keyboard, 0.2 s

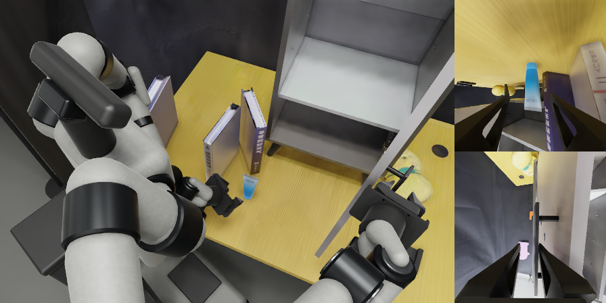R 307 542 281, 60 35 72, -77 0 64, 32. L 23 963 491, 59 69 42, -58 0 81, 72. Camera 1064, 0 83 56, 100 -1 0

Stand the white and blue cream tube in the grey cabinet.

R> f1 x1 L> d3 f3 w2 i1 l1 x1
